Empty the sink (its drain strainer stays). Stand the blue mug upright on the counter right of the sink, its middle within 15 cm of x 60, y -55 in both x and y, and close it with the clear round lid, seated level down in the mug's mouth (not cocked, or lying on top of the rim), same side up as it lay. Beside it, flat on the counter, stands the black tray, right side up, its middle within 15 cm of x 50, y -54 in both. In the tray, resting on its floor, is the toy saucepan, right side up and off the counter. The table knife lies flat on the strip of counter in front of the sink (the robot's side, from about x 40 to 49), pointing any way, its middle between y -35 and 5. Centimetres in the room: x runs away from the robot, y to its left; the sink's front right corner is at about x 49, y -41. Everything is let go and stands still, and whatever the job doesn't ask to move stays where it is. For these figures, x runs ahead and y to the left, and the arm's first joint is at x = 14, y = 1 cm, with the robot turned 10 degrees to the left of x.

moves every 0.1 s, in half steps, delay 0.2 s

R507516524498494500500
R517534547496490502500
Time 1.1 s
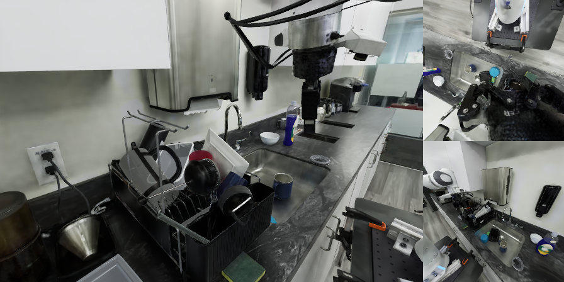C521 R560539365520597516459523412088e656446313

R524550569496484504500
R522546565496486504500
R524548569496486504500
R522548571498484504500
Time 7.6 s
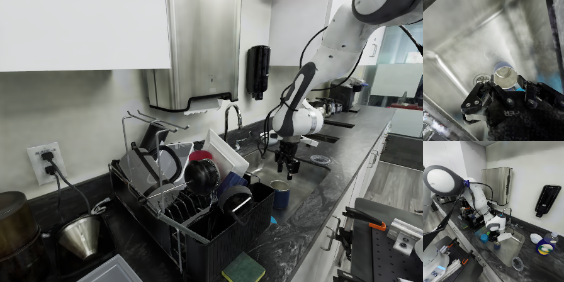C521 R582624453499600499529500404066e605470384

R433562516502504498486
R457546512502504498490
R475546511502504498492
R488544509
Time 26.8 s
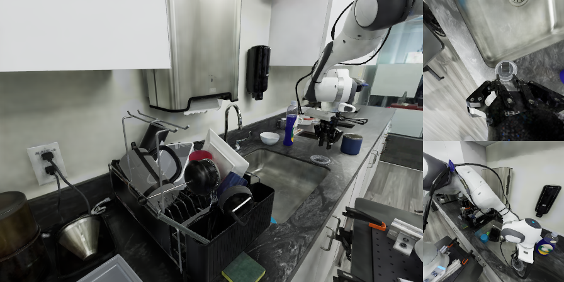C521 R637598479502600498463502593039e612467384

R498504508
R498502508
R498500506
R500500506
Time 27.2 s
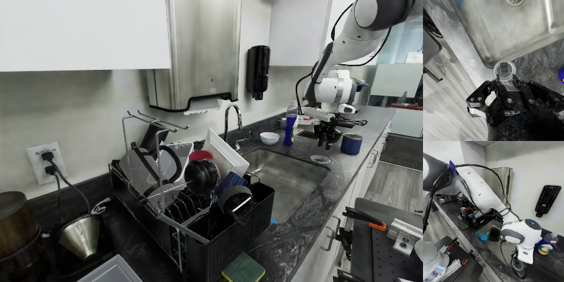C521 R637599480500600500465500594039e612467384

hold
hold
hold
hold
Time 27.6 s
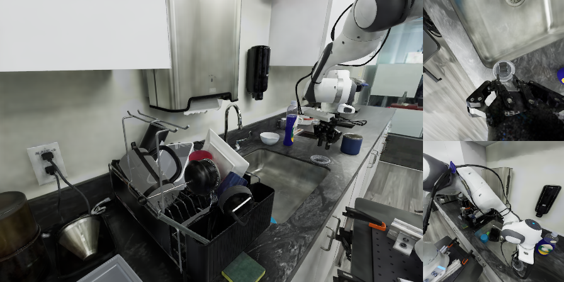C521 R637599481500600500464500593039e612468385

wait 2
R500524502
R502550508
R505568512
R509574514
R509554514
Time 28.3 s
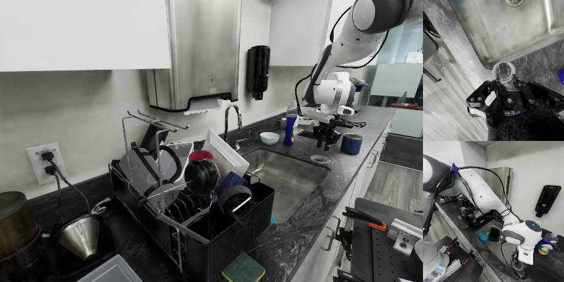C521 R637602481499600500464500593039e612469386

R505544512
R503534510
R500522508
R502516506
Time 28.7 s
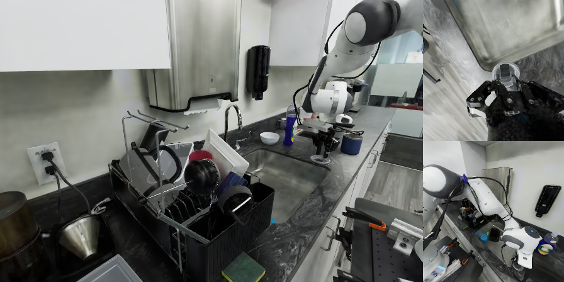C521 R638611482500600499464501593039e612475391

R502512506
R502512506
R500514504
R502514504
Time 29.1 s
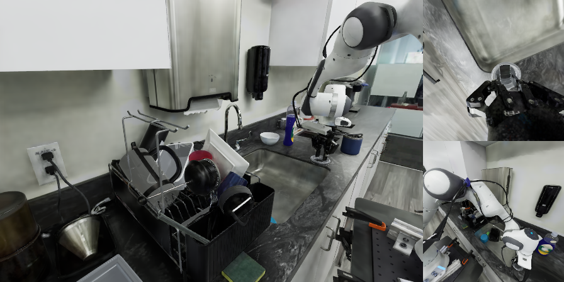C521 R638614482500600499464501593039e611477393

R502516504
R502516504
R502516504
R502516504
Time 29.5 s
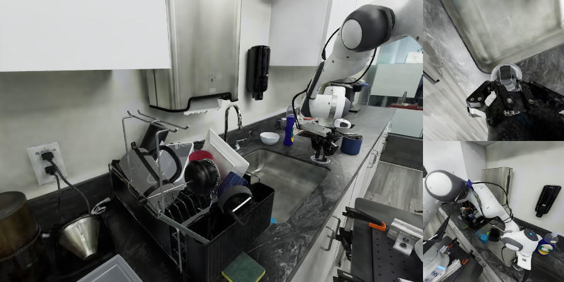C521 R637616482500600499464501593039e612478393

R502514504
R502510504
R502510504
R502510504
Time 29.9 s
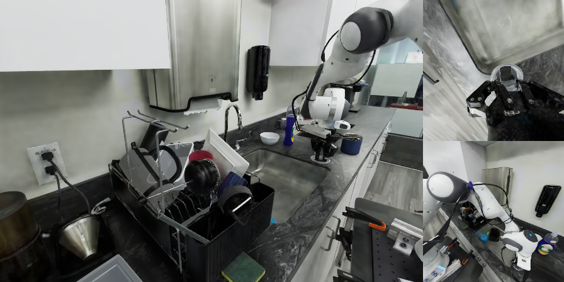C521 R637618482500600499464501593039e612479394

R502510504
R502510504502500498531
R502510504502500498531
R502510504502500498530
R504510500500500498522
R504510500500500498521
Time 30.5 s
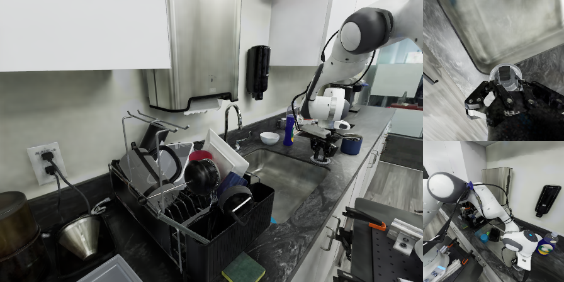C521 R637618483500600500464500593049e612479394

R504510500500500498521
R504510500500500498521
R504510500500500498521
R504510500500500498521
R504510500500500498521
R504510500500500498521
R504510500500500498521
R504510500500500498521
R504510500500500498521
R504510500500500498521
R504510500500500498521
R504510500500500498521
R504510500500500498521
R506478500500500498521
R508444502500500498521
R514416505500498498521
R520392507500494498519
R533388508500484498519
R543394512500476498519
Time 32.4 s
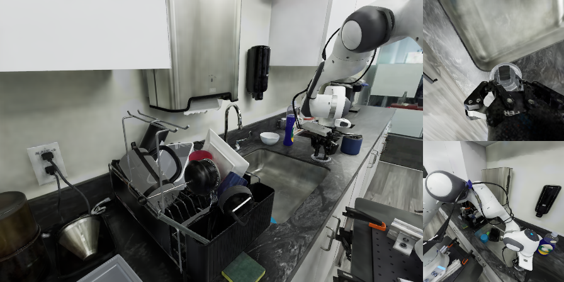C521 R639614485501600501463499593052e612478393

R557410515500468496519
R569428520500462496519
R561446515500466496519
R563452519500464496519
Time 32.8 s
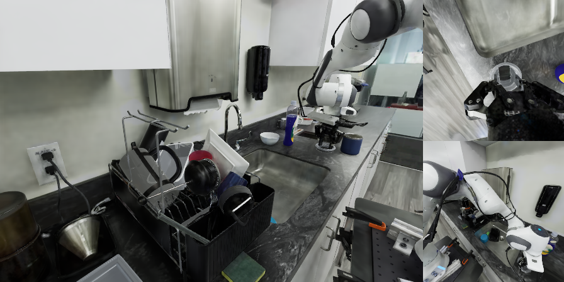C521 R644603489502600505454497589052e615473391

R563452523500460494519
R549456521500466496519
R553454525500464496519
R558452529502460496519
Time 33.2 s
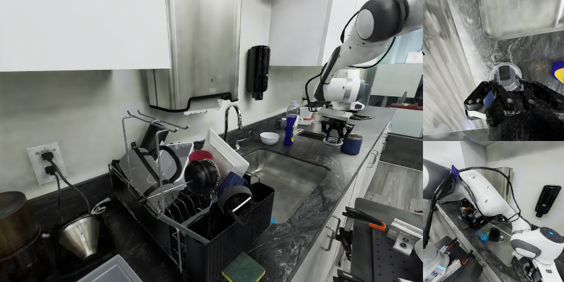C521 R656597495504600508437496578052e621472392

R551456523500466496519
R558456527500464496519
R562456531500460494519
R552462527500466494519
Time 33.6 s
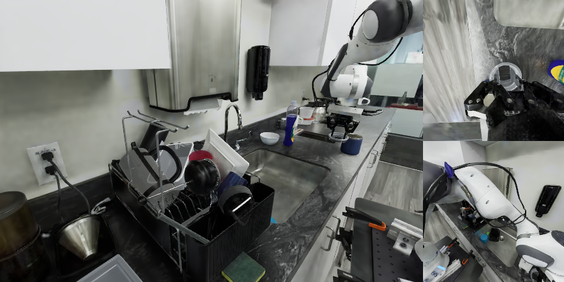C521 R666592500505599512424496565052e626473393

R558466531500468494519
R562472535500468494519
R568478538498472494519
R570486538498476496519
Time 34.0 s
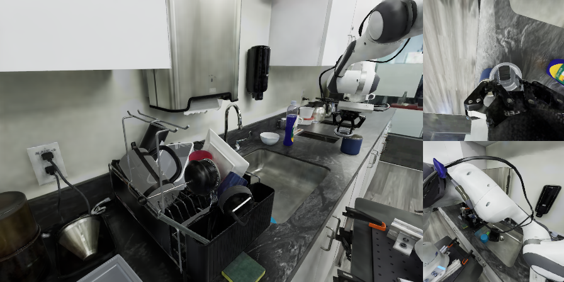C521 R675587505505599516414496552052e631473395

R552490527496484496519
R543496526496490496518
R535498524494494498518
R531498524494496498518
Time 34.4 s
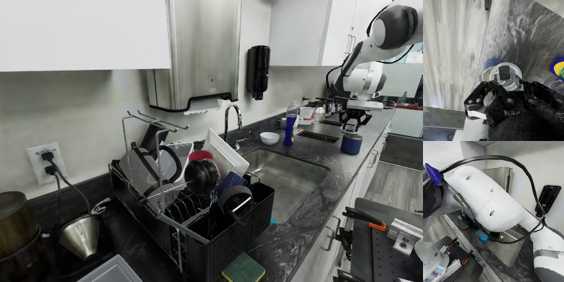C521 R685586510505598518410496543052e637477397

R523496519494496498518
R521496515496496498518
R519494511496496498518
R517494509496498498518
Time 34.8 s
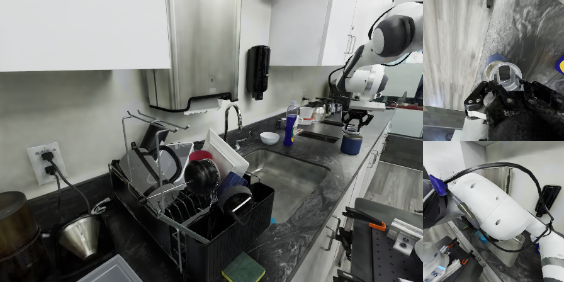C521 R689588514505598518409497541052e640482400

R517492509496498500518
R514492507494498500518
R514492507494498500518
R514492507496498500518
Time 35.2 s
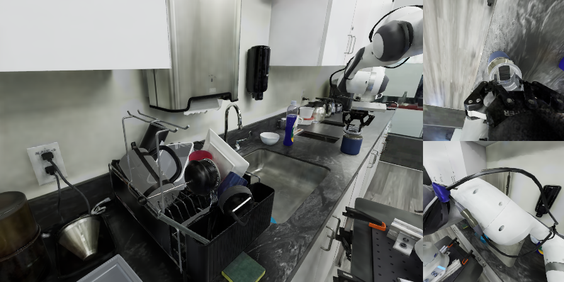C521 R692589515505598518409497541052e642484401

R508490506496498498518
R502490502496498498518
R498488498496498500518
R496486496494498500518
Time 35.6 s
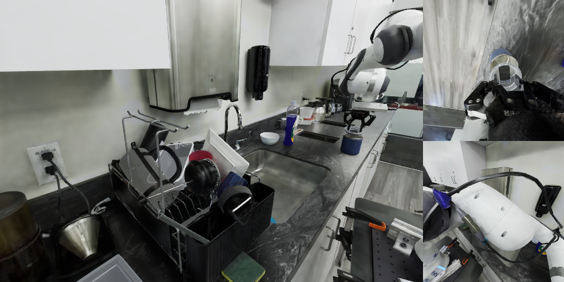C521 R695589517505598518409497541052e643486402

R496486496494498500518
R498486496496498500518
R500488496496498498518
R502492494496500498518
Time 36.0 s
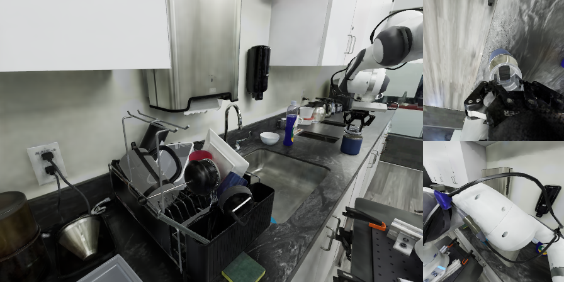C521 R694589517504598518409497541052e644487403

R502494494498500498518
R502496496498500498518
R502498496500502498518
R502498496500502500518
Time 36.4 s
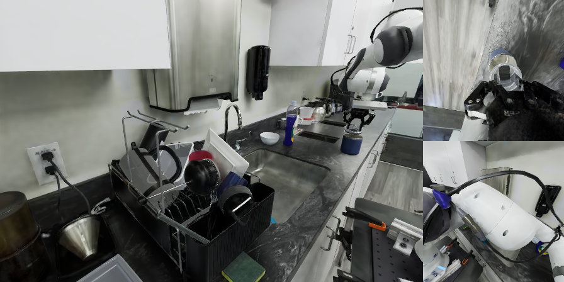C521 R694588517505598517408498540052e644487403

R502498496500502500518
R500498496500502500518
R498498498500502500518
R498498498500502500518
